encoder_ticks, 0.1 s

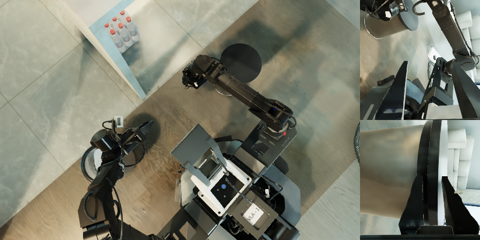R joints 3 165 -114 57 -75 51, 342 -463 300, -12 -96 -25, -17 -22 96, 16. L joints -27 107 -62 -19 -53 -20, 346 18 593, 1 -96 -28, -43 -26 86, 42. Camera 183 26 1405, 10 -11 -99, -73 -68 0
2084,3928,756,2696,1197,2633,16,1741,3271,1339,1826,1450,1822,42

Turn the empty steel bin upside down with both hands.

2085,3934,778,2688,1212,2623,0,1741,3271,1339,1826,1450,1822,42
